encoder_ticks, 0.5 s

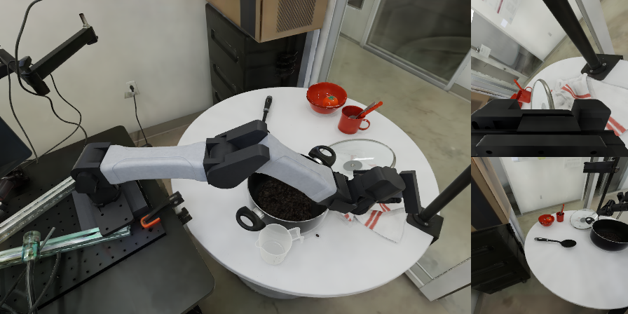R joints -34 177 140 9 -38 33, 621 -275 105, 92 12 -37, -20 -67 -72, 35. Camera 83 -450 697, 35 57 -74, 84 -54 -3
1657,4062,3642,2152,1610,2418,35

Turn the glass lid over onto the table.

1676,4153,3774,2074,1622,2429,31
